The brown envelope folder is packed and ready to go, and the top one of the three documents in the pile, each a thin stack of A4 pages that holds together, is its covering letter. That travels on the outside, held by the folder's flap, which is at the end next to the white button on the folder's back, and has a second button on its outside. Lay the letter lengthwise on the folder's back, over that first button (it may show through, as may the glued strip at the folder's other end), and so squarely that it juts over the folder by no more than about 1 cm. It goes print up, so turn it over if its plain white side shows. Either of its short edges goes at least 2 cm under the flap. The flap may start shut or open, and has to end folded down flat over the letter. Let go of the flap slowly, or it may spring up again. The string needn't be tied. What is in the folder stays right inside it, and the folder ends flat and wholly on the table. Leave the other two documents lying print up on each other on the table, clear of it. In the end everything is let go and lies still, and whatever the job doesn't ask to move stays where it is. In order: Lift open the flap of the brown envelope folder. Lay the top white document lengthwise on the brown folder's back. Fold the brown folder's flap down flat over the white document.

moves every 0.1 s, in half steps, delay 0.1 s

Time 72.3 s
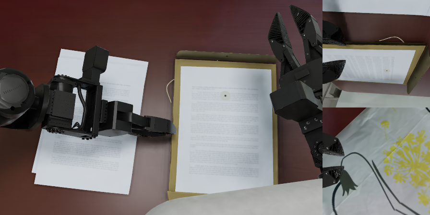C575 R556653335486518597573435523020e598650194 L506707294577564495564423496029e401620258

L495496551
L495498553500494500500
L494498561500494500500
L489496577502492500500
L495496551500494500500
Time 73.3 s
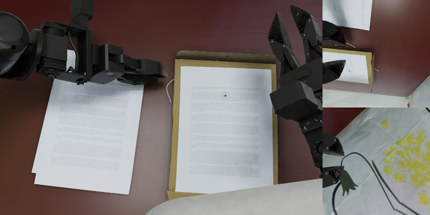C575 R556653335486518597573435523020e598650194 L502706325577564503564423503029e412623269

L502504560500492500500
L503504574500492500500
L503504548
L518506542500496500500
L533512549500494500500
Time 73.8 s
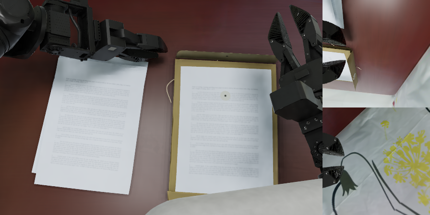C575 R556653335486518597573435523020e598650194 L503707339577564508563423507029e421623276

L546508558500492500500
L557506529
L566506500
L553504489
L528494479
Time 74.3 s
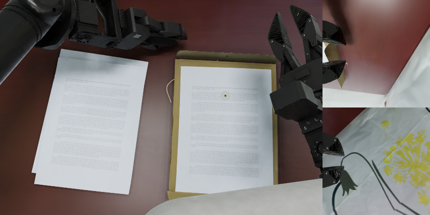C575 R556653335486518597573435523020e598650194 L516709346576564511563423509029e432625281

L510486475
L506484459e458524462
L508484453e458526456
L507488469
L503498474
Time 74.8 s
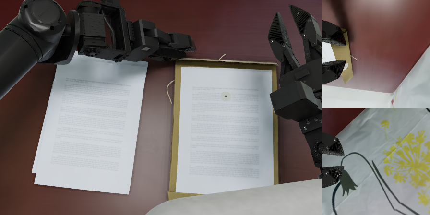C575 R556653335486518597573435523020e598650194 L519706338576564510564423509029e426629274

L501508472
L499512468
L498508480
L499508488
L499512490
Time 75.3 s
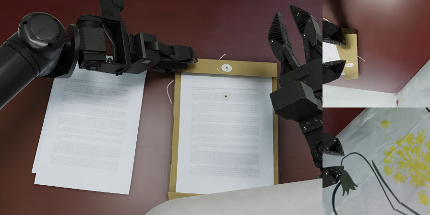C575 R556653335486518597573435523020e598650194 L519707332576564510563423509029e422631270

L499512490
L499510492
L499510492
L499512492
L499512494
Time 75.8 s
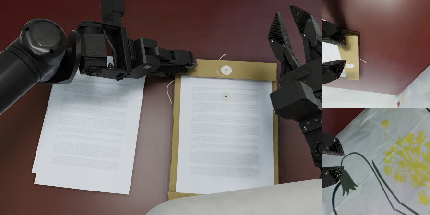C575 R556653335486518597573435523020e598650194 L520709330576564511563423509029e422631269

L500510496
L500508496
L500508496
L500506496
L500506496
L500506496
L500506496
L500506496
L500506496
L500506498
L500506498
L498506496
L498504496
L498504496
L498506496
L498504496
L498504496
L498502498
L498500498
hold
L498498498
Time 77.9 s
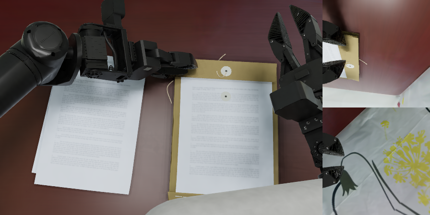C575 R556653335486518597573435523020e598650194 L520710330576563511563423509029e422632269

L498496498
L498496498
L498496498
L498494500
L498494502
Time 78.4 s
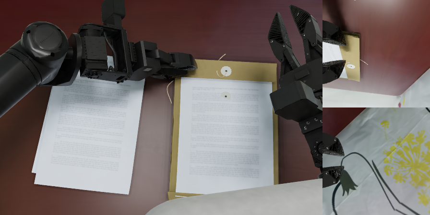C575 R556653335486518597573435523020e598650194 L520710329576564511563423509029e421632269

L500492502
L500490502
L500488504
L501486506
L501474508
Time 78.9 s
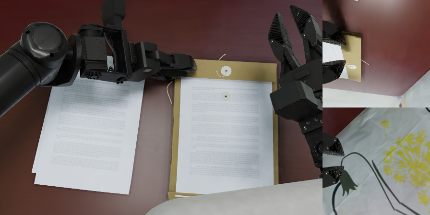C575 R556653335486518597573435523020e598650194 L519710328576565510564424509029e421632268

L501462508
L501468510
L503482510
L503490508
L503488508
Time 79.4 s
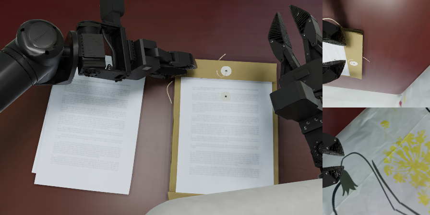C575 R556653335486518597573435523020e598650194 L519706328576565510564424509029e419631268

L503488508
L503488510
L501492508
L501494506
L500496502
hold
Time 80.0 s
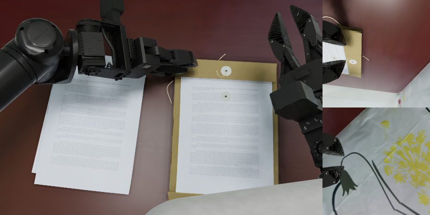C575 R556653335486518597573435523020e598650194 L519705329576564510563423509029e419630268

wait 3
L484470504500500500507
L467440507500500500507
L459428514502500502512
L463428516502502502509
L468426517502502500512
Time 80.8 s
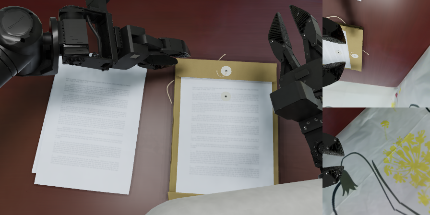C575 R556653335486518597573435523020e598650194 L513694331576564510563423510039e413626268

L468426523502500500509
L479458514502500502506
L492488505
L500502496e506510497
L500504498e506510497
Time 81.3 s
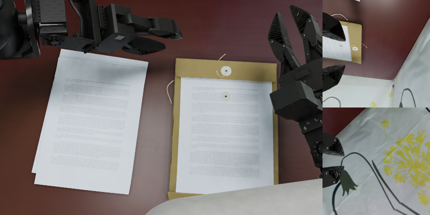C575 R556653335486518597573435523020e598650194 L509682334576564511563423508049e409621268

hold
L500504498
hold
hold
hold
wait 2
